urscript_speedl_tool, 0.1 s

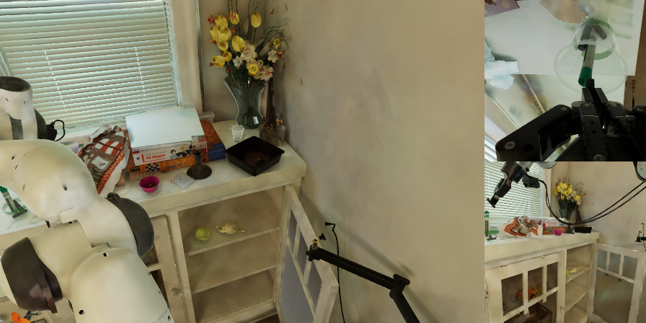R -692 550 707, -51 85 11, 12 20 -97, 9. Camera 718, 0 58 82, 100 0 0

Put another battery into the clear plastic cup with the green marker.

speedl(in_tool([0.045, 0.019, 0.078, -0.01, -0.01, 0.02]), a=5)
rq_move(254)
